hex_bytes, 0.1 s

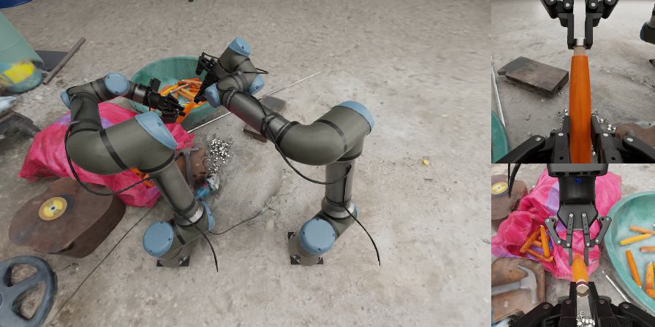R -231 635 763, -69 72 -1, -1 0 100, 17. L -313 708 761, 83 55 1, 1 0 -100, 26. Camera 1006, -2 84 55, 100 2 0

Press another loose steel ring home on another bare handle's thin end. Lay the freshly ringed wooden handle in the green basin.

802800813800800800FFE800800800800800800FFF
